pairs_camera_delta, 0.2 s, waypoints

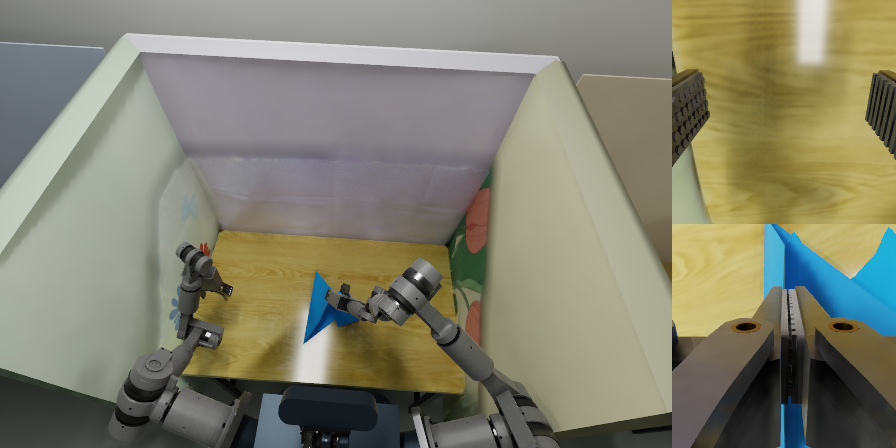R -17 248 1273, -33 0 94, 88 35 31, 0. L -418 251 1251, -2 55 84, 100 8 -3, 71. Camera 1306, 1 -56 -83

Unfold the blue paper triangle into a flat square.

R: position x=-9 y=-9 z=-17 rotation rx=+0.5 ry=+1.8 rz=-1.2 | L: position x=+0 y=+0 z=+0 rotation rx=-0.1 ry=+0.0 rz=+0.0 grip=-1
